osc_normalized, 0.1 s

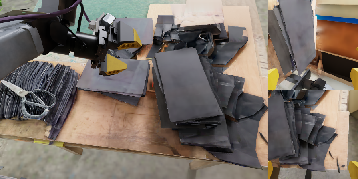R 270 -275 317, 47 1 -88, -1 -100 -2, 93. L 349 46 221, 14 -90 -42, 2 -42 91, 90. Camera 67 -5 568, 47 8 -88, 8 -100 -5

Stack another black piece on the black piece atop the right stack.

[0.000, 0.000, 0.000, 0.000, 0.000, 0.000, -1.00, 0.003, 0.003, -0.003, -0.003, 0.004, 0.006, -1.00]
